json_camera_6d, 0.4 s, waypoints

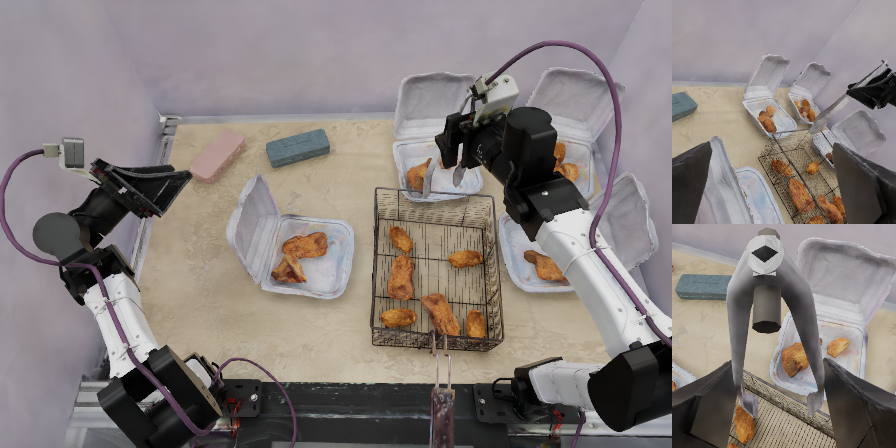R 212 -162 832, -35 -64 69, 93 -32 17, 61. L -268 -85 769, 60 -76 25, 57 19 -80, 87. Camera 986, -5 -50 -87
{"right": {"position": [0.212, -0.162, 0.832], "rotation": [-0.112, -0.697, -0.708, 0.932, -0.321, 0.169], "gripper": 0.061}, "left": {"position": [-0.268, -0.085, 0.769], "rotation": [-0.559, -0.624, -0.546, 0.571, 0.187, -0.799], "gripper": 0.087}}

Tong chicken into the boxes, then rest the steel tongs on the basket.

{"right": {"position": [0.160, -0.123, 0.822], "rotation": [-0.158, -0.677, -0.719, 0.865, -0.447, 0.230], "gripper": 0.058}, "left": {"position": [-0.268, -0.085, 0.769], "rotation": [-0.559, -0.624, -0.546, 0.572, 0.187, -0.799], "gripper": 0.088}}
